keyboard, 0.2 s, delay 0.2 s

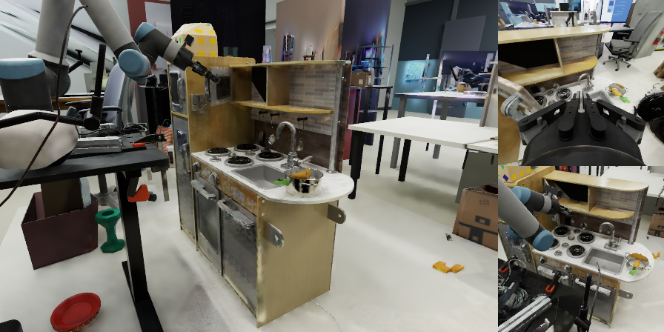R -129 11 1145, 83 54 15, 18 0 -98, 7. Camera 437, 0 30 95, 100 0 0

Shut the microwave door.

> a8 r1 w8 x1
